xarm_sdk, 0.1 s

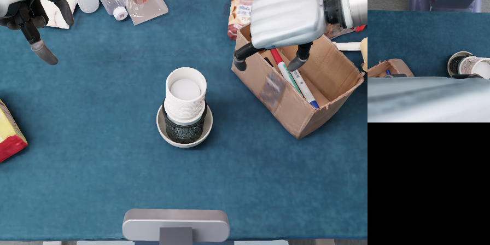R 374 -135 270, -26 1 -97, -5 100 2, 70, tips -17 85 129, -31 145 144, -34 76 91, -46 75 79, -60 76 58. L 403 212 283, -23 -63 -74, 97 -7 -24, 86, tips 6 77 133, 18 155 138, 25 79 87, 42 76 78, 55 79 64. Camera -7 -5 859, 42 1 -91, 4 -100 1
right.set_servo_cartesian([374.4, -135.1, 270.0, 178.6, -14.8, -176.6])
right.set_gripper_position(577)
right.move_thumb(-16.8, 84.9, 128.9)
right.move_index(-31.0, 144.9, 144.5)
right.move_middle(-33.6, 75.9, 90.7)
right.move_ring(-45.6, 74.6, 79.3)
right.move_little(-60.4, 76.1, 58.3)
left.set_servo_cartesian([403.0, 211.8, 282.9, -162.3, 39.0, 97.3])
left.set_gripper_position(711)
left.move_thumb(6.2, 76.7, 132.8)
left.move_index(17.7, 154.7, 138.2)
left.move_middle(25.1, 79.1, 87.1)
left.move_ring(41.7, 76.2, 78.0)
left.move_little(55.2, 78.6, 63.9)

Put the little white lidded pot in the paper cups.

right.set_servo_cartesian([374.6, -145.9, 271.8, 178.8, -14.8, -176.7])
right.set_gripper_position(638)
right.move_thumb(-16.7, 85.6, 128.4)
right.move_index(-31.1, 144.2, 144.5)
left.set_servo_cartesian([403.0, 211.7, 283.0, -162.3, 39.0, 97.3])
left.set_gripper_position(757)
left.move_thumb(6.1, 77.5, 132.3)
left.move_index(17.7, 154.5, 138.3)
